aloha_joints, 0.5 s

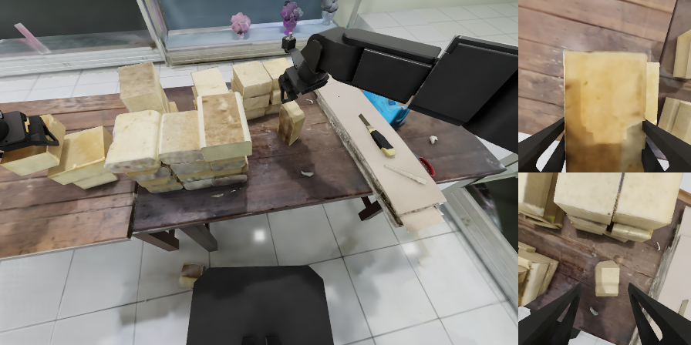R joints -70 25 82 -76 -74 -17 63, 689 -93 175, 31 20 -93, 54 -84 0, 70. L joints 56 -77 -77 89 96 31 -47, 520 546 159, 32 13 -94, 37 -93 0, 78. Torso joints 59. Base. Camera 215 25 545, 51 -3 -86, -2 -100 2
[0.982, -1.352, -1.342, 1.545, 1.667, 0.537, -0.813, 0.78, -1.224, 0.444, 1.435, -1.318, -1.300, -0.296, 1.091, 0.70, 0.059, 0.000, 0.000, 0.000]

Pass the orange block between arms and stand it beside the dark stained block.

[1.033, -1.406, -1.305, 1.704, 1.660, 0.524, -0.838, 0.76, -1.224, 0.444, 1.435, -1.318, -1.300, -0.296, 1.091, 0.70, 0.059, 0.000, 0.000, 0.000]
